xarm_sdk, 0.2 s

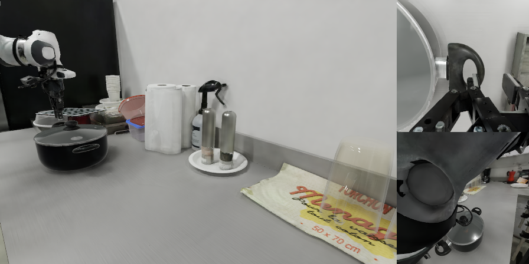R 531 520 139, 0 2 -100, 2 100 2, 33. Camera 281 -612 397, 67 68 -30, 72 -69 2
arm.set_servo_cartesian([531.2, 520.4, 138.5, 178.9, 0.2, 179.1])
arm.set_gripper_position(331)

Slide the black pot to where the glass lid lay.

arm.set_servo_cartesian([525.3, 491.1, 213.7, 180.0, -0.2, 179.6])
arm.set_gripper_position(746)
